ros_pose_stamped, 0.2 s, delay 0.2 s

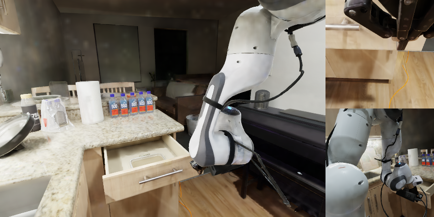R 486 14 -88, 41 -3 -91, -6 -100 1, 0. Camera 9 418 356, 87 -42 -25, -44 -90 -3
pose: {position: {x: 0.4856, y: 0.0144, z: -0.0880}, orientation: {x: 0.977, y: -0.027, z: 0.209, w: 0.010}}
gripper: {position: 0.0000}

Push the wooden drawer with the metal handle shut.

pose: {position: {x: 0.4990, y: 0.0126, z: -0.1050}, orientation: {x: 0.973, y: -0.042, z: 0.225, w: 0.010}}
gripper: {position: 0.0003}
